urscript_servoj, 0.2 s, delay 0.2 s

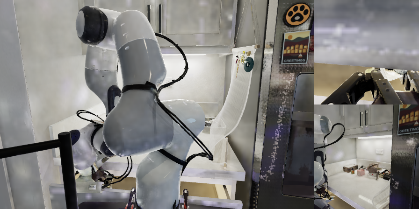R joints 34 29 7 -144 -105 151 148, 327 245 -128, 45 -16 -88, 14 98 -10, 32. Camera -408 3 414, 98 0 -21, 0 -100 0
servoj([0.5956, 0.5067, 0.1207, -2.5102, -1.8315, 2.6399, 2.5838])
rq_move(163)

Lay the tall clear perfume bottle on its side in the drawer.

servoj([0.5779, 0.6310, 0.1172, -2.4072, -1.9088, 2.6467, 2.6314])
rq_move(255)
